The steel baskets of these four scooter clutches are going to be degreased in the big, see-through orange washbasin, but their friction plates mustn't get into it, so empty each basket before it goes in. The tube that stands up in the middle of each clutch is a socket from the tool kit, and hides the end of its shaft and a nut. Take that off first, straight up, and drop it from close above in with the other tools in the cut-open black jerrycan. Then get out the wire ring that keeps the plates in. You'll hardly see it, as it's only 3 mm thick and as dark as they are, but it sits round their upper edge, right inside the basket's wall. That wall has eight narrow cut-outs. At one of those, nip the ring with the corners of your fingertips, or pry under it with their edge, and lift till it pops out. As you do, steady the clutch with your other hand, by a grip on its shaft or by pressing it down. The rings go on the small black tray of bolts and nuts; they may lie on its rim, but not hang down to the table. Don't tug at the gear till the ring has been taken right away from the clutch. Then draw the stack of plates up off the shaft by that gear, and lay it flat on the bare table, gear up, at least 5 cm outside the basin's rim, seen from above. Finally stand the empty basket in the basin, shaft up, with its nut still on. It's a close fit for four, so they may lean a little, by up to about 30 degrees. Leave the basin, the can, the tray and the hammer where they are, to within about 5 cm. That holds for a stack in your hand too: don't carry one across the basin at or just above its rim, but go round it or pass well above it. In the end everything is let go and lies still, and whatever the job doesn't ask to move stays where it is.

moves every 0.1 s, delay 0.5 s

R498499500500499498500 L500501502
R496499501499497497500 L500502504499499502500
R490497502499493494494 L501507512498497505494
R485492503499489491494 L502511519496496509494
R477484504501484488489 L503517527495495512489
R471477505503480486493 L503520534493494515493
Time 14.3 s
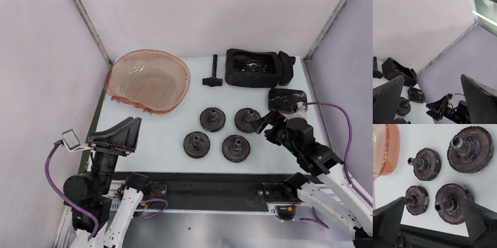C563 R560693345469546583578562494086 L458626324526461588546425453087

R469477505504478486489 L503526540492492518489
R471481504504478486493 L501528541492491520493
R478484503504482489495 L499525536494491518495
R476485503504481488493 L497525534494492519493
R472483503505479488493 L497524533495493520493
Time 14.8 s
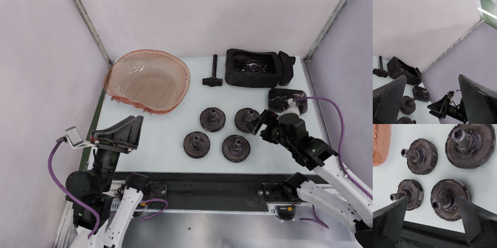C563 R556696345467555577584554498077 L458629327526465590551426457078

R465483505505476487490 L498527534494494522490
R463486504505474486495 L502532534493497523494
R463489503505474486494 L501534533493497524493
R462490502505473487500 L500535532493497525500
R473490502505480491500 L499521522497498518500
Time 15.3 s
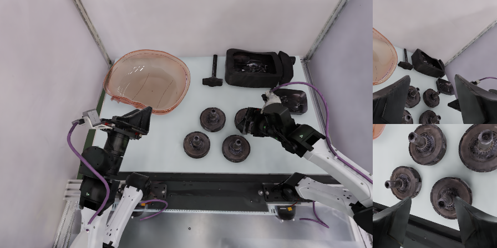C563 R546695346460563567590539518064 L458639340523482595569433470066

R472491501505480491500 L497520521497498518500
R470492500505479491500 L495521522497498519500
R461494500506475490500 L494527525496498522500
R457498499506473490500 L494534527494498524500
R458501497505473489500 L493536526494499525500
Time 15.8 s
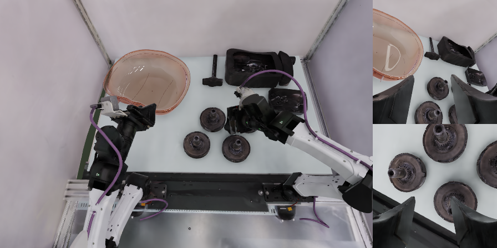C563 R533696347453570554586524544055 L458654351522502598585450482056

R457501497505472490500 L492533524495500525500
R457503496506474491500 L491527521496501523500
R459506495505475492500 L492523518497501521500
R471501496505482495500 L494511513500501515500
R474501498504486497500 L494504510502500510500
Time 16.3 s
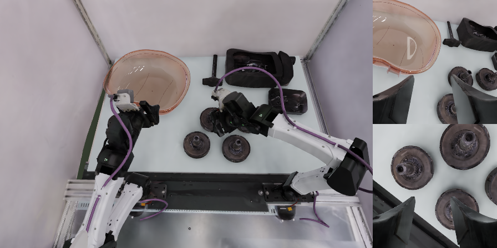C563 R522700346451576542574512566055 L457667359520518596594469487056

R477500500504490499500 L495498508504500507500
R475500501504491500500 L497497507504500505500
R478498501504493501500 L497497507503500504500
R480496502504495503500 L498496506503499503500
R480492504504496505500 L498495506503499502500
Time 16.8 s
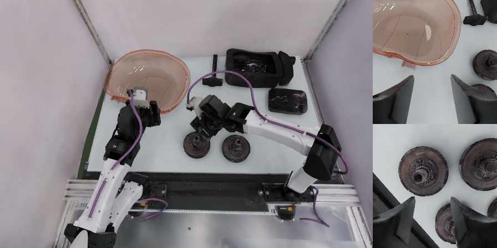C563 R509706344451582530555502584055 L455679364516533593599491487056

R479491505504497505500 L498494505504499502500
R479493505504497505500 L498493505504499501500
R480493504504497505500 L499494505503500501500
R482490504504498505500 L500496503
R482490504504498505500 L500498502
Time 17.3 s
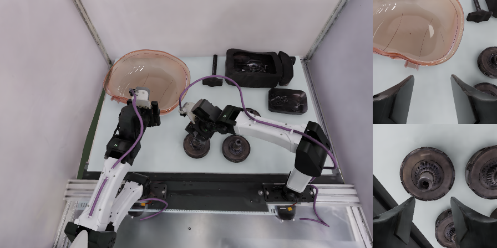C563 R505712343453584526549500587055 L455680365515534593599495486055

R482491504504498504500
R483491504503499504500
R485489505503499505500
R487486505504499505500
R487484505504499505500
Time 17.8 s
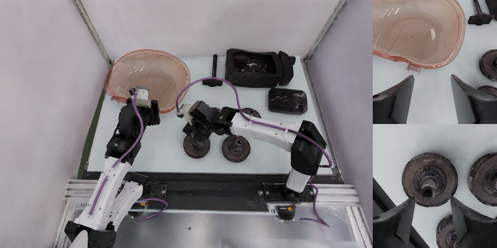C563 R502714343452584526548500588055 L455679366514532594599497486055

R488485505504499505500
R489485505504499505500
R490487504503499504500
R493490503502499503500
R496494501
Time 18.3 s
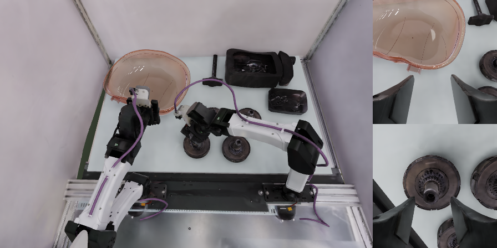C563 R501716343452584525547500588055 L455679366514531594599497486055

hold
hold
hold
hold
hold
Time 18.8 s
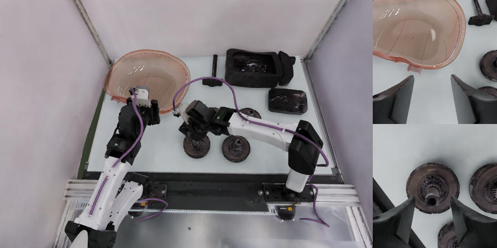C563 R498712344448581527547500588055 L454679366514531594599497486055

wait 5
R501505499
R502509499
R502517498
R503524497
R504529496
R502528497
R500523498
R500520499
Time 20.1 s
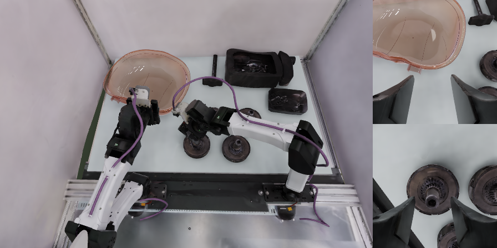C563 R497712344448581528546500589055 L454679366514531594599497486055

R500517499
R501515499
R502513498499500499489
R503512498499500498489
R503512497499500498492
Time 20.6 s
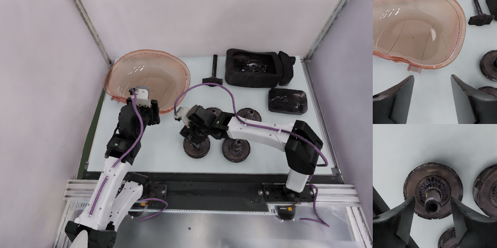C563 R498719343448581527546500589055 L454679366514532594599497486055

R503511497
R504511497
R504511498
R503507499499500498490
R501503500500501499490
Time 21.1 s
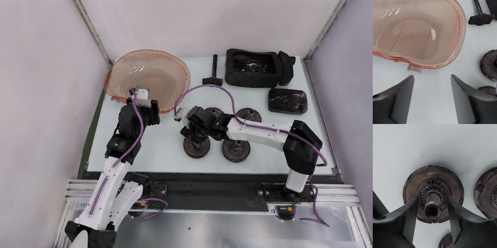C563 R497720344447580528546500589044 L454679366514532594599497486055

R500500501500500500492
hold
hold
hold
R500498501500501500466
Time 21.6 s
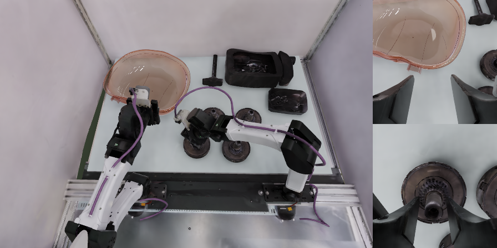C563 R498723343448581527546500589038 L454679366514532594599497486055

R500498501500501500466
R499499499500500501477
R499499499499500501476
R499499499500500501476
hold
hold
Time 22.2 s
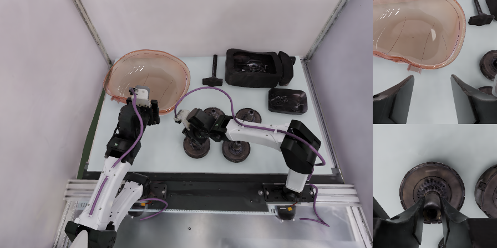C563 R498723343449581528546498589024 L454679366514532594599497486055

R499492499
R499485499
R499468499
R499450499
R499442499
R500442499
R504458497
R504469497
R505477497
R503479498
R500478500501500503490
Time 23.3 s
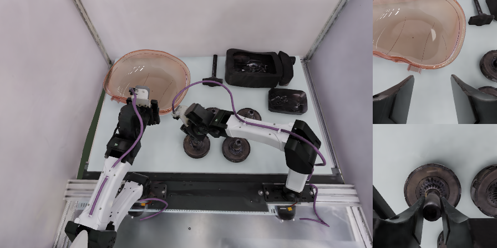C563 R497715344449582527546499589024 L454679366514532594599497486055

R499477501502500503490
R498478501502500504490
R499484501502501503490
R500492500
hold
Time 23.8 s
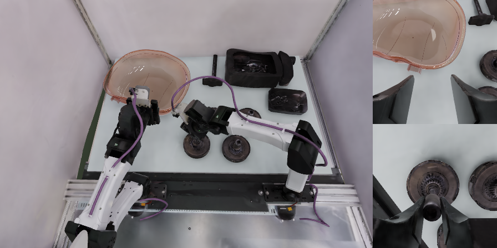C563 R498711343451583526546499589024 L454679366514532594599497486055

R500505500
R500505500
R499505500
R499505500
R499505500
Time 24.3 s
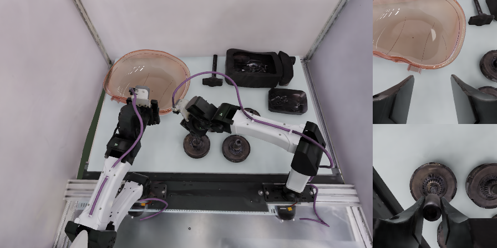C563 R498705343448581528546499589024 L454679366514532594599497486055

R499504500
R500504501
R500504501
R500504501
R502504504
R504504506
R509502514501503500490
R514501521502504501490
R522501531503507502490
R528500538504508502490
R531499539505508502490
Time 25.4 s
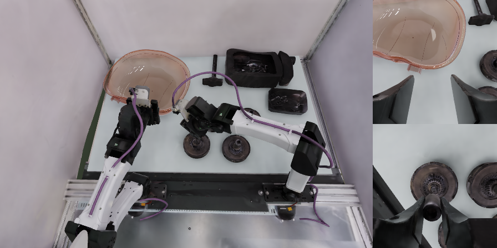C563 R498705343448581527546499589024 L454679366514532594599497486055

R531494539506507503490
R530490538508507504490
R530488538508507505490
R530487538508507505490
R530487539508507505490
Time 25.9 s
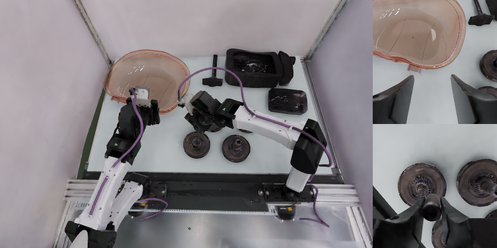C563 R503707351450581532553499584024 L454679366514532594599497486055

R530488539508506504490
R530489537508506504490
R529489537508506504490
R528490536508506504490
R529491537507506503490
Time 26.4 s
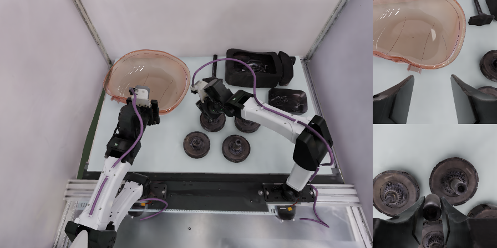C563 R513707367453578542564497577024 L454679366514532594599497486055

R528493537507506503490
R528494539507506503490
R526495541507506503490
R525496542507506503490
R525493544508506503490
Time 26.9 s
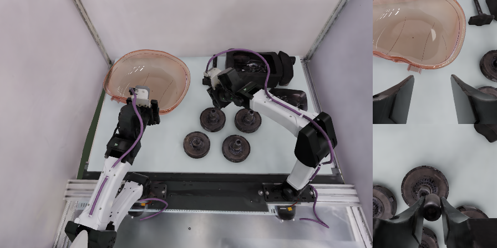C563 R524705381456573552573495568024 L454679366514532594599497486055

R525489545509506504490
R525486546509507504490
R525485546509507504490
R525486546509507503490
R526488545509507503490
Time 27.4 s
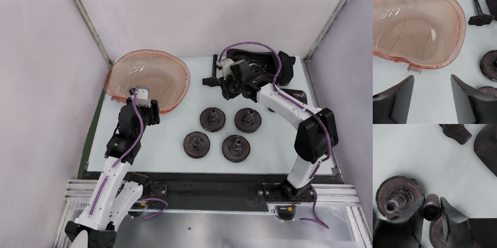C563 R535706394462570560581494558024 L454679366514532594599497486055

R527489544509507503490
R528488544509508503490
R528487545509508504490
R528486545509508504490
R528486545509508504490
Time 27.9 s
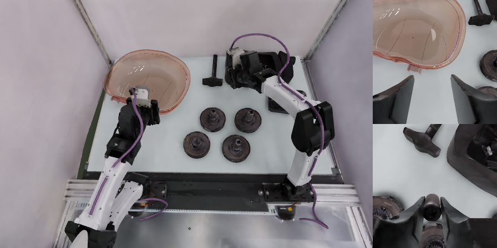C563 R544705410467566568587494548024 L454679366514532594599497486055

R529487544508509504490
R529487544508509504490
R530487544508510504490
R531488543508510504490
R532489542508510503490
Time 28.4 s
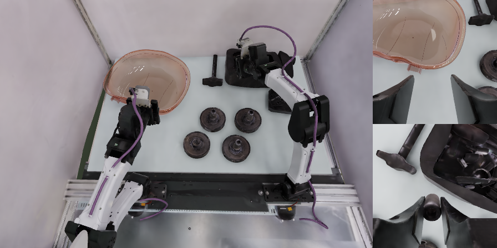C563 R554705425473561575592494538024 L454679366514532594599497486055

R534490541507511503490
R532494538507510503490
R532498535505510502490
R527510527504508502490
R523518522503506501490
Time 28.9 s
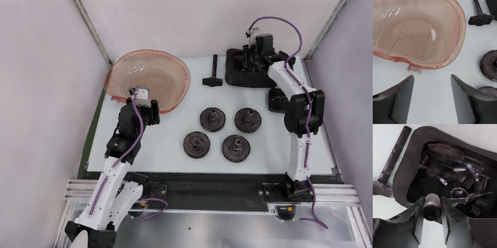C563 R562703441479555581596495528024 L454679366514532594599497486055

R519529515502504501490
R515533514503503501490
R514533513504502501490
R513534511503502500490
R511526509503502500490
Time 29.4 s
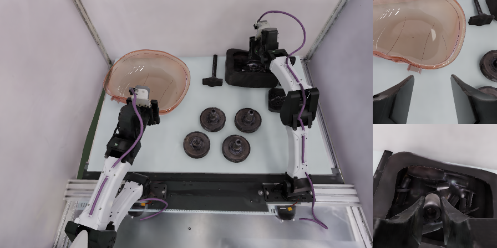C563 R571705454486550585598497518024 L454679366514532594599497486055

R510518508504501500490
R509508506504501500490
R509502506504501500490
R509500505503501500514
R509502504502501500510
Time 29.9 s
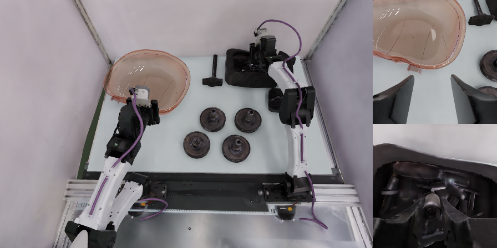C563 R574718457488551585599497516024 L454679366514532594599497486055

R509502503502501500510
R509503502
R508505501
R506507499
R501496498
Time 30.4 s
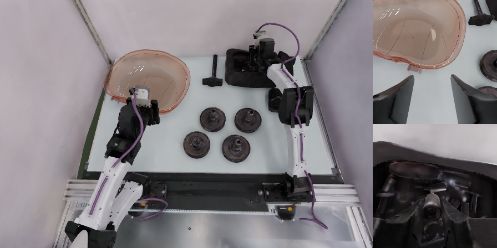C563 R574720458488549586599497516029 L454679366514532594599497486055

R498484498
R497473499
R497463499
R497465500
R497477498
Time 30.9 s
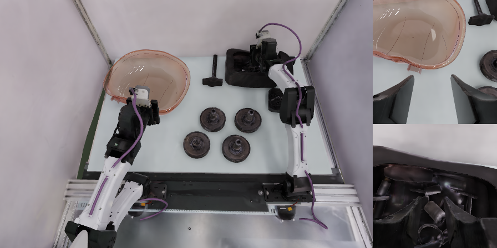C563 R577720459489547587599497514034 L454679366514532594599497486055

R497490496
R497493496
R497490498
R497488499
R497488499
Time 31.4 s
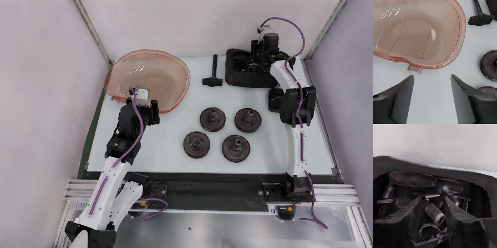C563 R577713460489546588599497514034 L454679366514532594599497486055

R498492499
R499497499
R500497499
R499495500
R500495500
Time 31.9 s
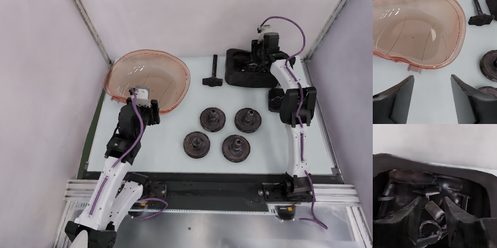C563 R577712459489548587599497514034 L454679366514532594599497486055

R500495501
R500495501
R500495501
R500495500
R500496500
